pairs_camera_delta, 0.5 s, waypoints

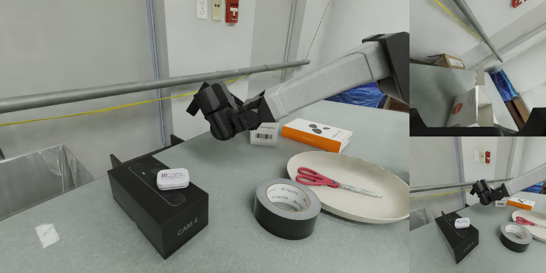R 117 -59 613, 22 -35 91, 54 -73 -41, 49. Camera 317, 0 -91 -42

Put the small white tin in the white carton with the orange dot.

position x=-20 y=+16 z=-71 rotation rx=-19.2 ry=-23.0 rz=-4.3 grip=+6
